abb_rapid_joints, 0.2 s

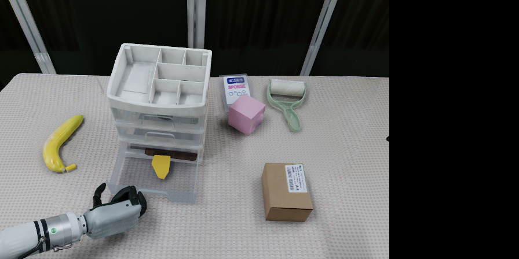R joints 7 -63 3 -92 -88 82 -3, 347 -378 180, 40 54 -74, 86 5 50, 106, tips -23 66 141, -31 158 141, -33 83 87, -45 85 69, -60 80 59. L joints -34 -90 5 -72 118 58 93, 354 171 38, 91 9 -40, -5 -95 -32, 74, tips -10 81 134, 6 142 149, 14 81 85, 30 86 76, 47 84 69. Camera -1 -1 714, 63 1 -78, 4 -100 1
T_ROB_R: MoveAbsJ [6.8,-63.0,2.9,-92.1,-88.0,82.4,-3.1], vmax, fine, tool0;
T_ROB_R: g_MoveTo 106.0;
T_ROB_R: Set_thumb [-23.4,65.5,140.6];
T_ROB_R: Set_index [-31.3,158.1,141.3];
T_ROB_R: Set_middle [-33.0,82.6,87.4];
T_ROB_R: Set_ring [-44.7,84.7,69.0];
T_ROB_R: Set_little [-60.3,79.5,59.2];
T_ROB_L: MoveAbsJ [-33.7,-89.7,5.2,-71.8,118.3,57.7,92.9], vmax, fine, tool0;
T_ROB_L: g_MoveTo 73.7;
T_ROB_L: Set_thumb [-9.5,80.9,133.9];
T_ROB_L: Set_index [5.6,142.2,149.2];
T_ROB_L: Set_middle [13.8,81.1,85.0];
T_ROB_L: Set_ring [30.0,85.6,76.0];
T_ROB_L: Set_little [46.7,83.5,69.5];

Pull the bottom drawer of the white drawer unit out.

T_ROB_L: g_MoveTo 34.6;
